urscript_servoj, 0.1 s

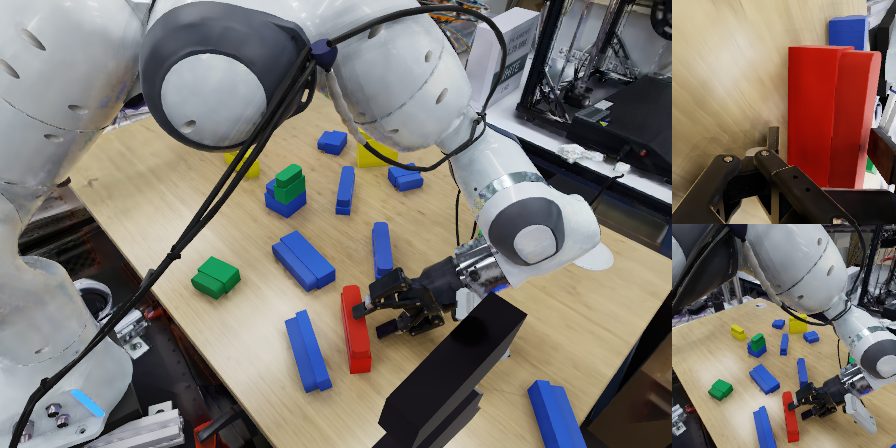R joints -27 46 4 -90 1 82 -87, 403 -169 38, -74 37 -56, -50 26 83, 67. Camera 138 -487 624, 40 62 -68, 84 -54 0
servoj([-0.4797, 0.8079, 0.0747, -1.5790, 0.0150, 1.4291, -1.5173])
rq_move(61)

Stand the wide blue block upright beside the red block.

servoj([-0.4801, 0.8044, 0.0774, -1.5517, 0.0169, 1.3721, -1.5199])
rq_move(60)
